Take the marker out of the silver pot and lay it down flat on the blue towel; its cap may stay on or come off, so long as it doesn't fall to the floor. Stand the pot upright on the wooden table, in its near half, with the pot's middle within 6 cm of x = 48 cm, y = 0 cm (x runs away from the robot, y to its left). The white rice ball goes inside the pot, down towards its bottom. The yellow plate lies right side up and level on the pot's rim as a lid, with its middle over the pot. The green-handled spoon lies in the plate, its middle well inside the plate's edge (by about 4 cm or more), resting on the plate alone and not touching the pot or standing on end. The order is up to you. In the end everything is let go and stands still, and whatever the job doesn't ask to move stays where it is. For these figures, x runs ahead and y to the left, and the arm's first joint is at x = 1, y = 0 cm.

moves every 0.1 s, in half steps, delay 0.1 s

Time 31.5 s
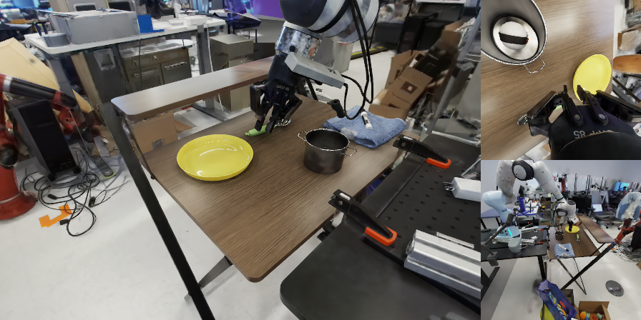C536 R511576387465592482416460462029e599437348

R477486498499496509500
R484482496500496507500
R489484495499496504500
R498490496
R502494497
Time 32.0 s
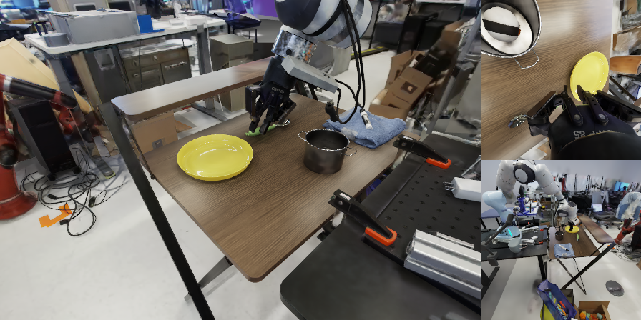C536 R507576388461590481419457461029e600440350

R505494496
R505496496
R505496496
R505496494
R505496494
R504496495
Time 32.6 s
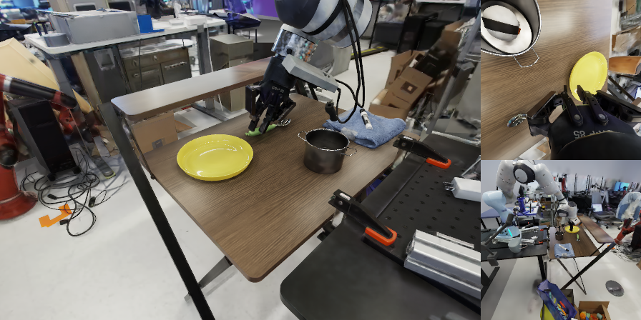C536 R507576388461590481419456461029e600440350

R505498496
R504500498
R504500498
hold
hold
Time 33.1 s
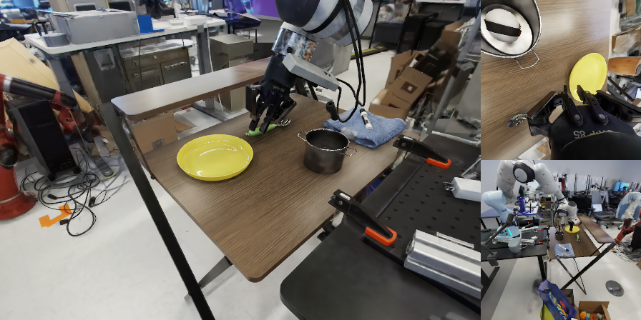C536 R507576387461590480419457460029e600439350

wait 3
R490518500
R480534498
R480534498
R472544497
R467546501
R464548506
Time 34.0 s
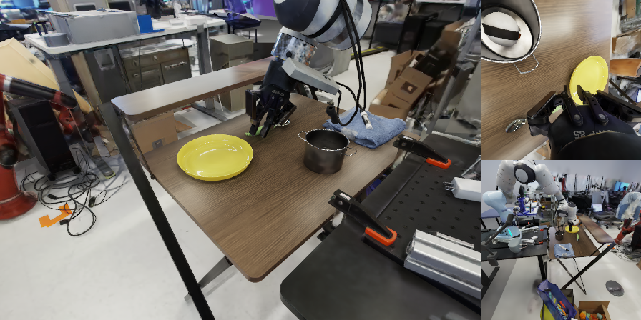C536 R507578385463590479419457460029e599440350

R465544512
R466542513503504502500
R469540512503506502500
R471538513503506502500
R472538512503504502500
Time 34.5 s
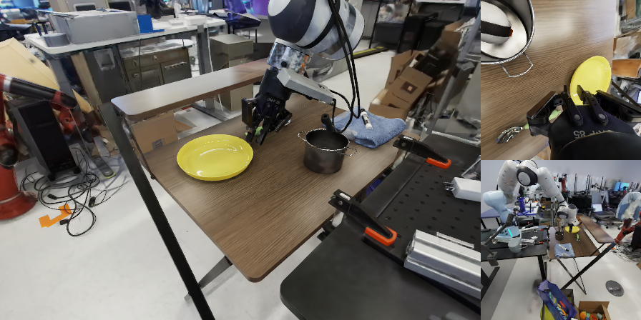C536 R505582384463590478419457460029e597444351

R472538512503504502500
R473534513503504502500
R475530514503504502500
R478526514506504502500
R479524515506504502500
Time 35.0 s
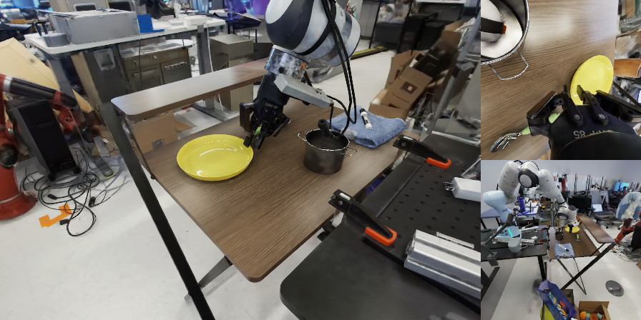C536 R504585384462590478419456461029e596446352

R481522513
R482520512
R483518510
R488514506
R494508505
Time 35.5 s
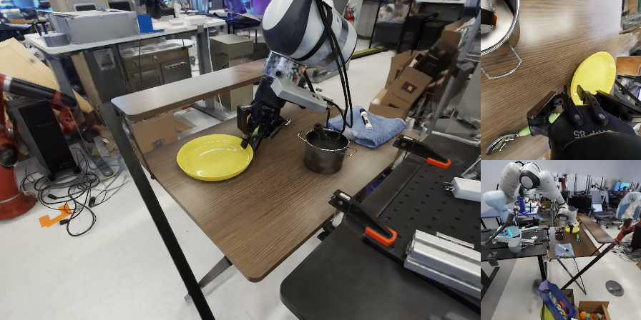C536 R502587385461590480419456461029e594448352

R499502504
hold
hold
hold
hold
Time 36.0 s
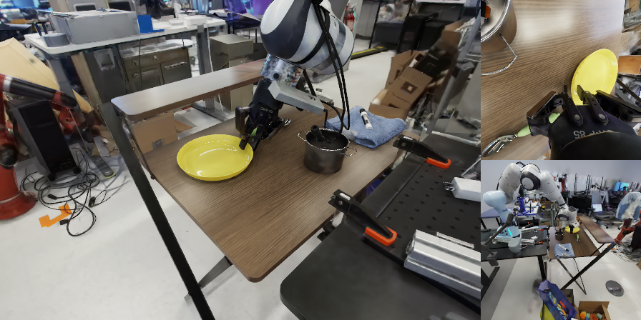C536 R501588386461590481419457461029e594449353

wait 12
R502498497498500499471
R502498497498500499471
R502498497498500499473
R501498498500498500483
R500496500500498500492
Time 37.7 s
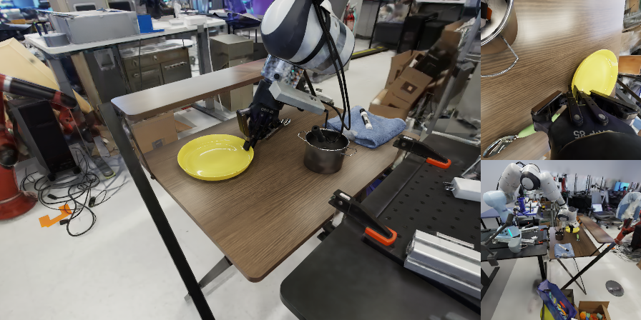C536 R501588386461590481419457461006e594449353

R500496500
R503470500
R506442499
R514406498
R522378496
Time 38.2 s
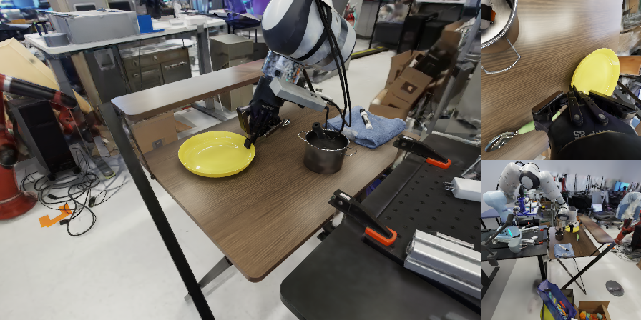C536 R501585386461590481419456460004e595446352

R550374492
R573378488
R606414483
R629448482
R640476480
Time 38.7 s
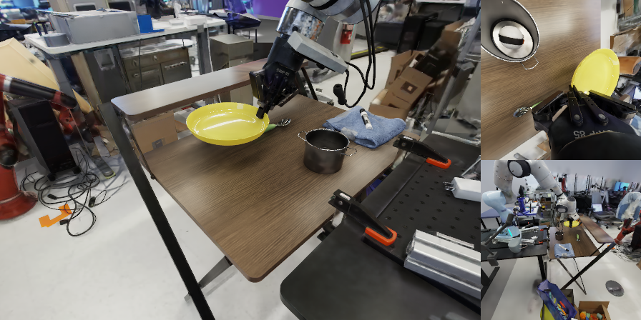C536 R512565386462590481419457461004e605431345

R642490481
R636492482
R632490484
R627486488503498502497
R626484489
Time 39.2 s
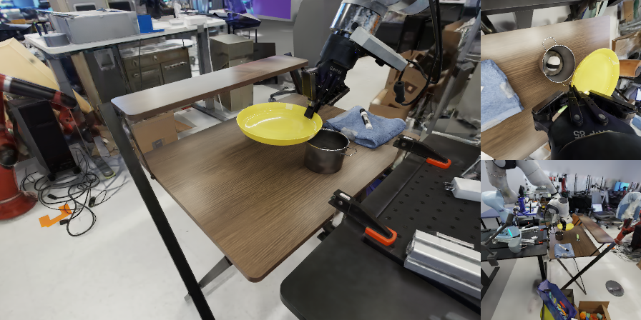C536 R540565383462590479418457462004e619423339

R622482492
R621482493
R591492497505498504497
R563502501505498504497
R525512503505498504497
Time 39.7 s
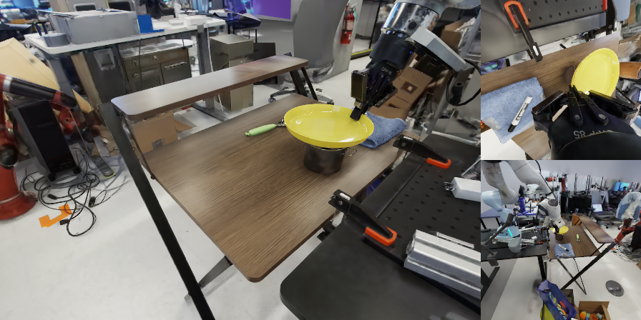C536 R563565381463591479417458463004e628417333

R500518507505496504497
R488520513506498505497
R483524520506498505497
R481520523508498506497
R482516524508498506497
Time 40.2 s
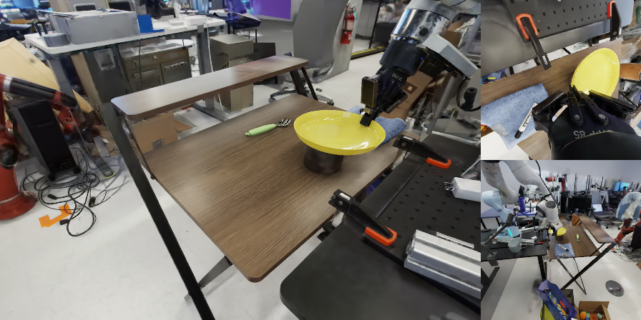C536 R568568378464591478417458463004e629417333

R483510527508498506497
R484508526508498506497
R483506527508498506497
R483506527506498505497
R484506523505498504497
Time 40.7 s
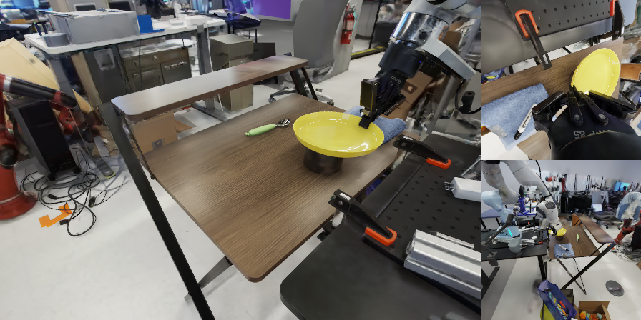C536 R568569379463591479418458462004e629418334

R487504518
R491502513
R495500506
hold
hold
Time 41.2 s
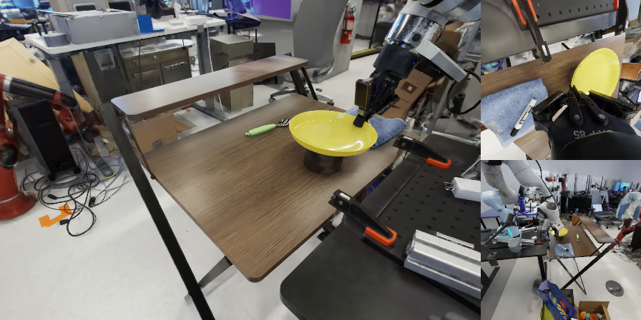C536 R566570382462591481419458460004e629420336

hold
R502498497
hold
R502498497
R502498497
R502498497
R502498497
R502498497
R502498497
R502498497
R502498497
R502498497
hold
R501498498500500500526
